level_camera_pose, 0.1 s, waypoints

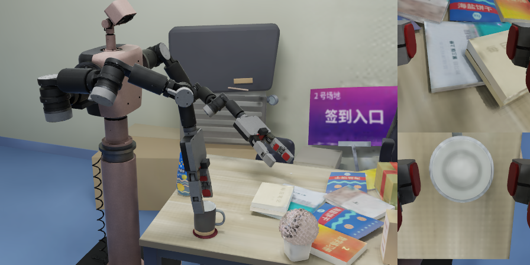R 18 811 1485, 17 98 -5, -29 0 -96, 106. L 352 792 1819, 55 47 -69, -74 -10 -66, 106. Camera 931, 0 34 94, 100 0 0
R504703621517598495471500404106 L588698705555547431426490434106

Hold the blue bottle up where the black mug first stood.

R504697621517598495470500405106
